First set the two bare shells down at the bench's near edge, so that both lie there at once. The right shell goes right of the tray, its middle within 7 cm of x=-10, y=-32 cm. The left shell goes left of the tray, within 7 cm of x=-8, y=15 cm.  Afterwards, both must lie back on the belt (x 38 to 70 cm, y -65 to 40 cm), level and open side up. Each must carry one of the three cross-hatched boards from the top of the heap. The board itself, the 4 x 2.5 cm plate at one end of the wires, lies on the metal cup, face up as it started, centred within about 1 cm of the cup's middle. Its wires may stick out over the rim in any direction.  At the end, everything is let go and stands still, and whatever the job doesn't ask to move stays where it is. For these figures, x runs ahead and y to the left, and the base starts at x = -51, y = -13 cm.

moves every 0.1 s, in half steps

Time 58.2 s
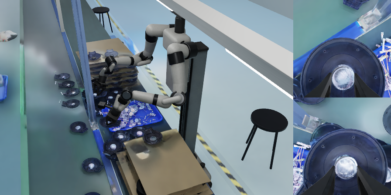C534 R411780673463587469437501577031e499734725 L439780594453587512525501597031e541727583

B481497500
B481497500
B481497500
B481496500
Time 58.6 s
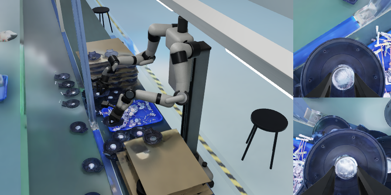C534 R416780675463587469437501577031e504734727 L444780596453587512525501597031e546727585

B481496500
B481496500
B481497500
B481497500
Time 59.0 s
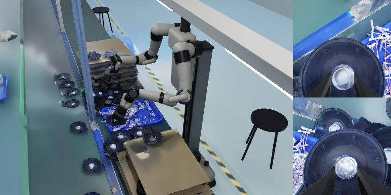C534 R420780678463587469437501577031e508734729 L448780598453587512525501597031e551727588

B481497500
B482497500
B482496500
B482496500
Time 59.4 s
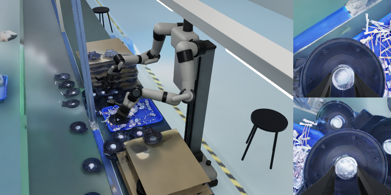C534 R425780680463587469437501577031e513734731 L453780600453587512525501597031e555727590

B481496500
B481497500
B481497500
B481497500
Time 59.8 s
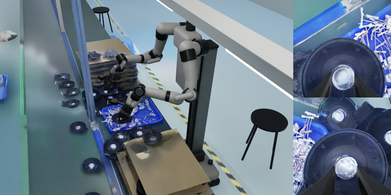C534 R429780682463587469437501577031e517734733 L457780602453587512525501597031e559727592

B481497500
B481496500
B481496500
B481496500
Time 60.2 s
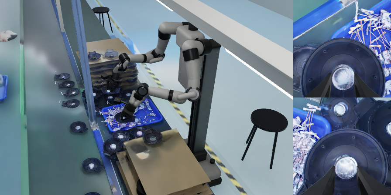C534 R434780684463587469437501577031e522734736 L461780604453587512525501597031e564727594

B481497500
B481497500
B481497500
B481497500
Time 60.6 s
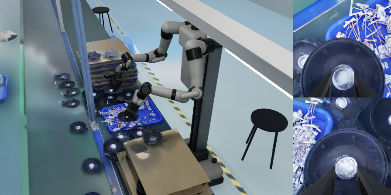C534 R438780686463587469437501577031e526734738 L466780606453587512525501597031e568727596

B481496500
B482496500
B482496500
B482497500
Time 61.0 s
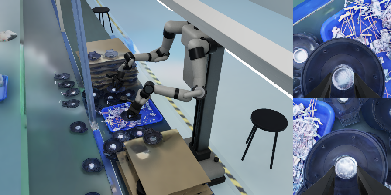C534 R442780688463587469437501577031e531734740 L470780609453587512525501597031e573727598

B481497500
B481497500
B481497500
B481496500
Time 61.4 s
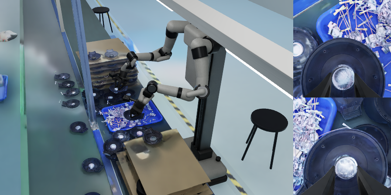C534 R447780690463587469437501577031e535734742 L475780611453587512525501597031e577727600

B481496500
B481496500
B481497500
B481497500
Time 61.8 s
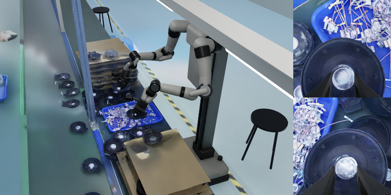C534 R451780692463587469437501577031e539734744 L479780613453587512525501597031e582727602

B481497500
B481497500
B481496500
B481496500
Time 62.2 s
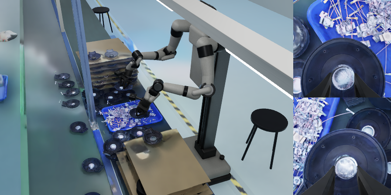C534 R456780694463587469437501577031e544734746 L484780615453587512525501597031e586727604

B486497500
B491498500
hold
hold
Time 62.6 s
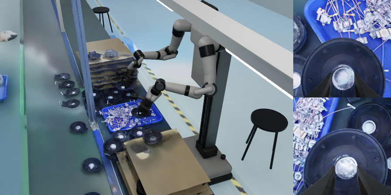C534 R458781695463587469437501577031e546734748 L486780616453587512525501597031e589727605

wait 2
R504500501500492500490 L513500492500498500490
R507502504500486500490 L526502485
R515506505501474498490 L544504474499496497490
R519504506501466498490 L554506471501494498490
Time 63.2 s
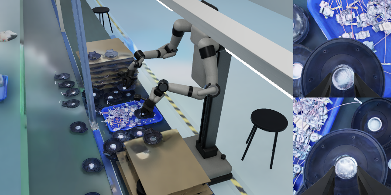C534 R461783696468588465428501569031e546731753 L492780613452587511523500597031e594728604

R518502510502464501490 L562506466501494498490
R517500514502464501490 L568510466499494497490
R512498508502476501490 L545508479
R510498509502478501490 L545508479501496498490
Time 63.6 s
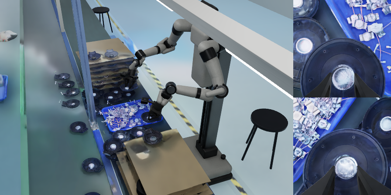C534 R465784698476589460415501553031e545724762 L503782606453588509519500598031e605729602

R513500504500470500490 L554502471501496498490
R512502508502474501490 L547504473
R508502513504476501490 L551516485503498497490
R515504511503470499490 L556514485504496499490
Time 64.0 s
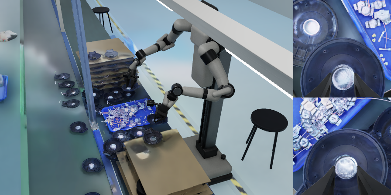C534 R468785698483588456407501536031e544719767 L512782600453588507516501599031e613728601

R513504513503476499490 L548514482e543484491
R510504516504476501490 L539536504501500496490e530486493
R518504510503466499490 L537550504499500496490
R513504511503476499490 L528540503
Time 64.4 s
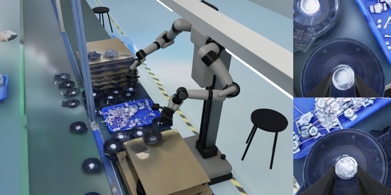C534 R471786700492589455402501518031e543714770 L520789600455589507514499599031e620727601

R511504516504478501490 L523548506
R519506513502468501490 L514554502498500499490
R543520524503474497490 L513548500
R553528532504488499490 L507532504
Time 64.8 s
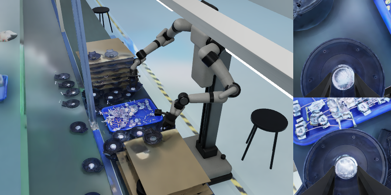C534 R476788703499589455400500502031e544711773 L524799600457590507514499599031e622728602

R566536530503492499490 L496518501
R546526519 L492508499
R541526522 L495510496
R544530519 L492510498
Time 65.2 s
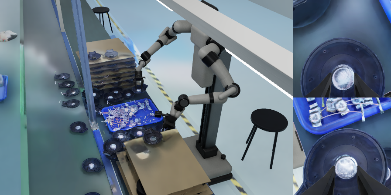C534 R486794706500590456400500500031e548710778 L524802600457590507514499599031e621728603

R551534519 L494512500
R537538516 L494510500
R518536508 L492508499
R505532504 L492506499
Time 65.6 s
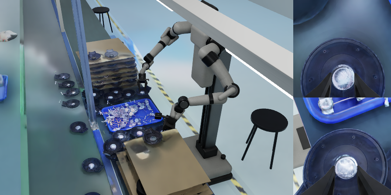C534 R491802710501590456400501500031e551711779 L524806600457590507514499599031e621729604

R506530500 L493506502
R507520492 L492502499
R504514495 L493502502
R501510496 L493502502
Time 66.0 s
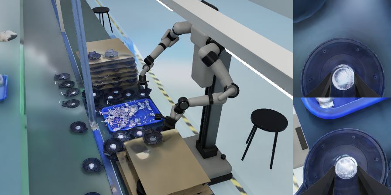C534 R492805710501590456400501500031e552713778 L524807600457590506514500599031e621729604

R503510497 L493504502
R504512495 L493502502
R504512495 L492502504
R503508497500498500514 L491500501499502502514
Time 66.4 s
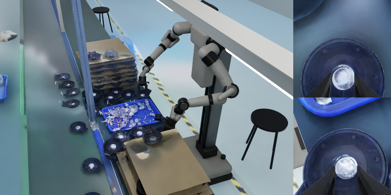C534 R492807710500590456400501500031e552715777 L524809600457590506514500599031e620730604

R504502495500498500514 L494498500500502500514
R504500495498498499513 L491494501499502502513
R503500497 L493496502
R503500497 L497498503
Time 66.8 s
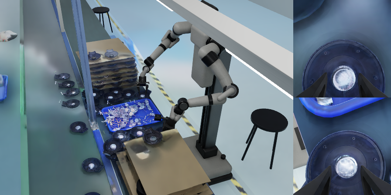C534 R492807710500590456400500500042e552715777 L524808600457590506514500599043e620730604

L497498503
L497498501
R502486507 L504484501
R502472513 L513468500
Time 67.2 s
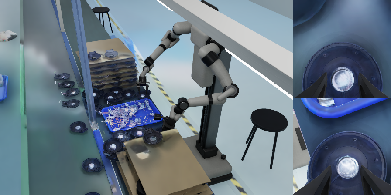C534 R493807709501590455400501499042e552715777 L523807600456590506515500599043e620730604

R501446528 L527448494
R493430542 L540440492
R488454536505502504500 L530466497
R491484520 L518496502
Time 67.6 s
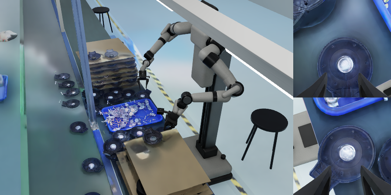C534 R493797714501590455400500498042e551704783 L526796599455589506515501599043e626726602

R496496505 L511508504
L508504501
L506502500
L507500498
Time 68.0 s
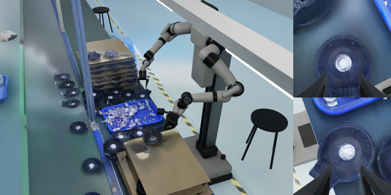C534 R493797714501590456400501499042e551704783 L527797600456589507515500599043e626726602

L505500497
hold
hold
hold
R493496496500506500500 L484496510
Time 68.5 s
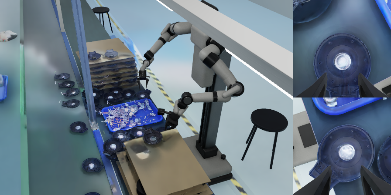C534 R493797715501590456400501500042e551705783 L528798600457590507515500599043e626727602

R487496489500512500500 L466492520500496500500
R477494480499518502500 L441484531501496503505
R471488467497520501500 L427480529499494504505
R475488468497518501500 L433480524497496503500
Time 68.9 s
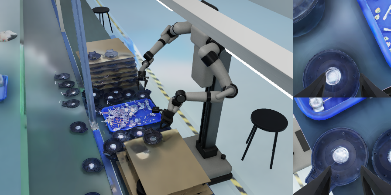C534 R489797712496590458401501513042e551708781 L519797606458590506512499599047e617731605

R472488470497518503506 L434480529499496504500
R473490472497522501506 L431480530499494504500
R472488470496522501500 L429480536499494504500
R468486469497522503500 L428480540499496504506
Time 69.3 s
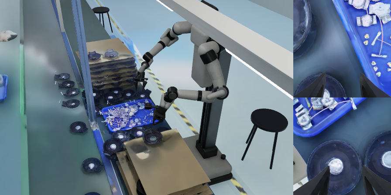C534 R485797708489590458404501527047e551713777 L508795613457590504508499600049e606735610

R465486472497522503500 L430482540499496502506
R468488470497522501500 L432484541499494502500
R466488474497522501505 L434486546499494504500
R467488472497522501505 L438490553501494504500
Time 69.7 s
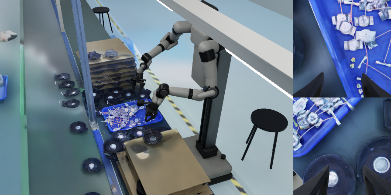C534 R480795703483590460409501542050e550719772 L496794622457590502504499600053e594738618

R469488473497522501500 L444494555501494503500
R469488473497524501500 L443494553499494502500
R467488472497524501500 L440492554499494502500e445510570
R468488470497522501500 L442490555e447506573
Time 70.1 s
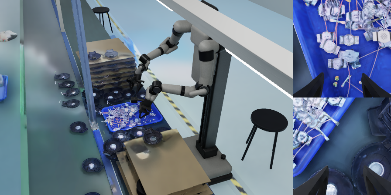C534 R475794699477590464417501556051e549726765 L486794631457590499499501600053e584740629

R470488471497522501505 L443490565503496503500
R470486471497522503505 L449498559502494501500
R475490475497520501500 L452494551
R482492479497514501500 L455484534501496504500
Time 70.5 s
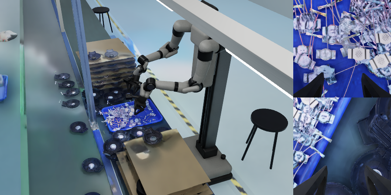C534 R470793695471590468426500567054e549731757 L478795642458591499496499600053e575740640

R482492484497512501500 L466496520e478494541
R481492487497512501500 L475510517e484498541
R483492488498512499500 L483516520
R485492489500510500500 L487516519
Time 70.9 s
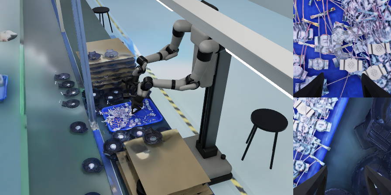C534 R468793693469590469430501572054e549733752 L474797644457590498495500600053e572739645

R485492489499508502500 L486508510501498503500
R486492491497506501500 L487504508e493498523
R487494494499506502500 L485502508e492496525
R487494496499508502500 L489508513
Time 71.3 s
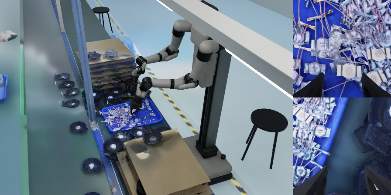C534 R467792692467590470434501575054e548735749 L472799646457590498494500600053e570738648

R487494494499506502500 L492510512
R490496499 L492504504
R494498500 L493496502
R494496500 L493492502
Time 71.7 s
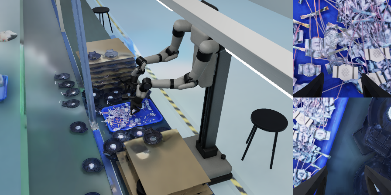C534 R466792691467590471435501576054e548735748 L472801647457590498494499600053e570738649

R494496500 L493494502
R494496500 L494494500
R494496500 L492492499
R496496501 L496494501
R497498501 L497496501
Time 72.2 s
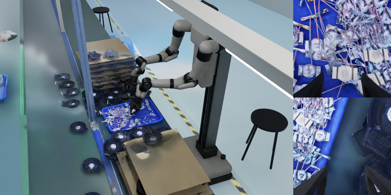C534 R466792691466590471435500576054e548735747 L471800647457590498494499600053e570738650

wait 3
L497508501
L499516504497502501500
L503518503
L501512503500504500500
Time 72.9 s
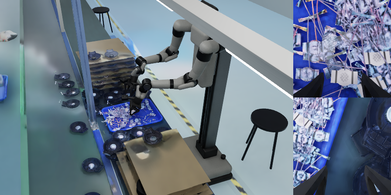C534 R465792691466590471435500576054e548735747 L471803648455589498495500600053e569738650

L501510503
L503508499
L501504498
L501504498498502499500e499500508
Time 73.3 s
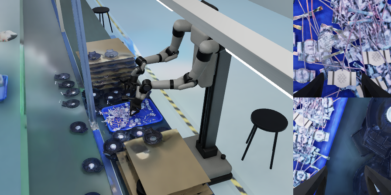C534 R465792691466590471435500576054e548735747 L471804648455590499496500600053e569738650

L501504498498502499460e499500508
L501502504500502500460
L503502503501500498462
L504502501501500498463
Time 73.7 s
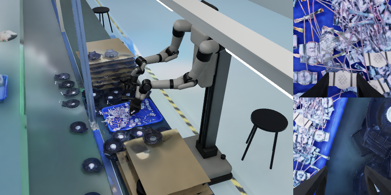C534 R465792691466590471435500576054e548735747 L470804647455589498497500600038e569738650

L504502501500500500463
hold
L504492501
L504480501
L502460501
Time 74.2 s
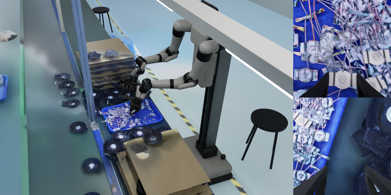C534 R465792691466590471435500576054e548735747 L471802648456590498497500600038e570738650

L498444499
L500464500
L500488500
hold
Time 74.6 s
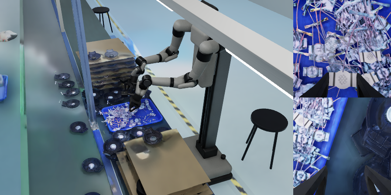C534 R465792691466590471435500576054e548735747 L470796647455589498497500600038e570738650

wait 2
R501498490500502500500 L508496482501502498490
R504500480501504498500 L512494464501504498490
R509500471499504497500 L513488441500506500490
R510502470499504497500 L511480428499506502490
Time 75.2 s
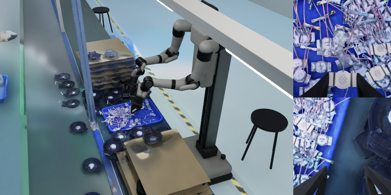C534 R465791688465589472438500579054e548737743 L473796641456590501501500600038e573739644

R509502473 L512484430498504499490
R512504470501504498500 L526488439498506499490
R516506463501504498500 L537488445502508501490
R519506456499502497500 L540492443500506500490
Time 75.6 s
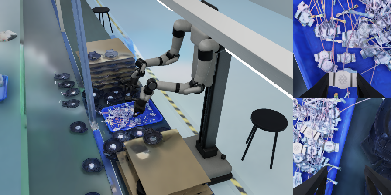C534 R466791682463589474441500581054e549738737 L479793628456590502505500600038e579740633

R520508458499504497500 L551498454500506500490
R517506461499506497500 L562500464
R521506456 L568506465501504498490
R520506458499504496500 L568508465501506496490
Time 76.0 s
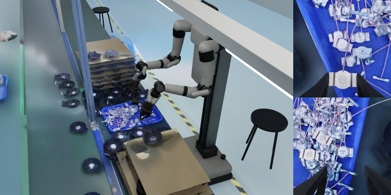C534 R467792676463589475445501583054e550740730 L490793621456590503508500600038e590741626

R518504458501504498500 L566502465501506498490
R519504456501504498500 L564500464500504500490
R519506456499504497500 L567504467501504498490
R519504454499504497500 L567506467501506498490e567486463
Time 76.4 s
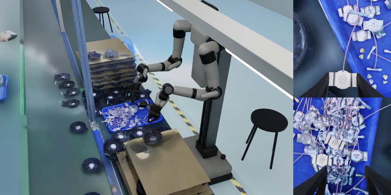C534 R469792668462590477448500586054e552741722 L503793614457590505511500599038e602741619

R519504456499504497500e524506445 L559502467e562482464
R519506454498504499500e528506442 L559504460
R523508451495504496500 L555504459
R519510460 L551506466
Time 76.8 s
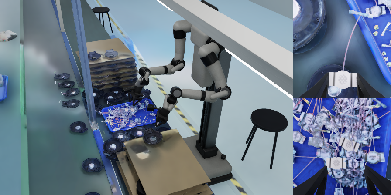C534 R472794661462590479452500588054e556742713 L514794605457590504512501599038e614738614

R509504471 L535504482
R506508481497500501500e515500473 L523510488
R504514489e518500477 L516514490
R512520483495500496500 L516516490
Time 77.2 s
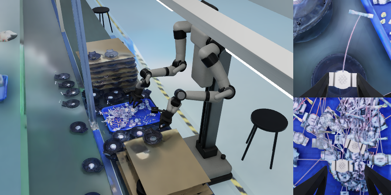C534 R473796659461590480452499588054e558742708 L519797602457590504513501599038e619737613

R509514486 L515516492
R503510490 L510510495
R502510494 L508508496
R501510496 L506508494
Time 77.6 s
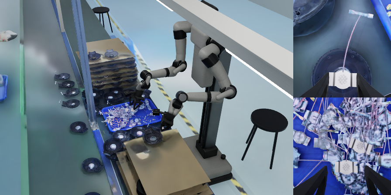C534 R473798658462590479452500588054e558742707 L521799601457590505513501599038e621737613

R502508494 L508508494e509490490
R502508494e511500487 L508508494e509490490
R502506494e511500487 L505502491
R505502491 L502500494
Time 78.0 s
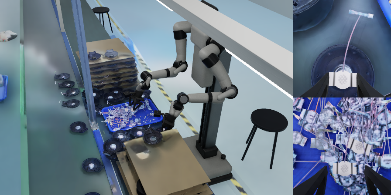C534 R473800658461590481453499588054e559742706 L523801600457590506513500599038e622736612

R505500491
R505500491
R505500491 L498496499
R505500491 L498496499
R502500494
